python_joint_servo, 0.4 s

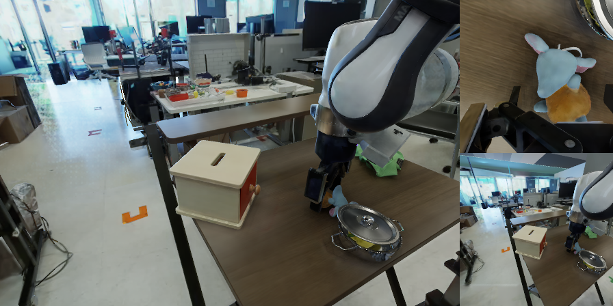R joints 12 50 0 -108 0 158 -14, 594 119 13, 0 0 -100, -43 90 0, 89. Camera 264 457 356, 84 -30 -46, -35 -94 -2
arm.servo_j([0.201, 0.865, -0.008, -1.888, 0.001, 2.762, -0.245])
arm.gripper.move(0.089)

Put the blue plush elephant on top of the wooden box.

arm.servo_j([0.200, 0.859, -0.006, -1.896, 0.001, 2.763, -0.245])
